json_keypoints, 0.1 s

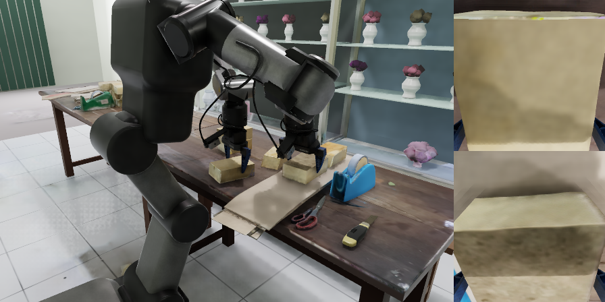R 369 -227 81, 28 6 -96, -19 98 0, 100. L 239 -20 41, 0 1 -100, 10 99 1, 100. Camera -419 -903 514, 54 77 -36, 82 -57 0
{"right": {"points": [334.8, -234.0, 195.5, 380.6, -286.2, 80.7, 357.3, -168.6, 80.5]}, "left": {"points": [238.4, -20.7, 160.8, 245.0, 39.8, 41.1, 232.7, -79.8, 40.4]}}

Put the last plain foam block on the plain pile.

{"right": {"points": [334.9, -234.1, 195.6, 380.7, -286.7, 80.7, 357.0, -168.2, 80.6]}, "left": {"points": [237.6, -21.2, 147.4, 244.0, 39.8, 27.9, 231.6, -80.5, 27.0]}}
